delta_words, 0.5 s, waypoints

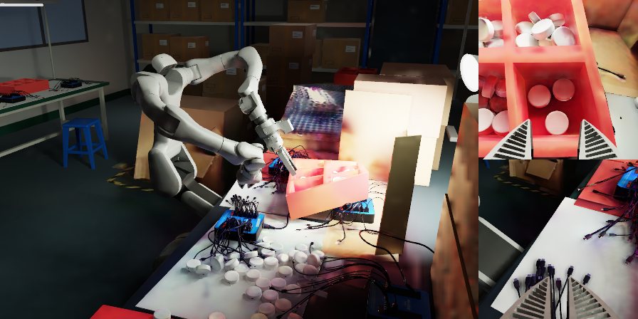R 28 752 1721, -9 68 73, 99 0 13, 18. L 227 647 1646, 54 82 -17, -19 -8 -98, 56. Camera 845, 0 34 94, 100 0 0

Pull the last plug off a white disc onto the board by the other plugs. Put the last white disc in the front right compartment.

done
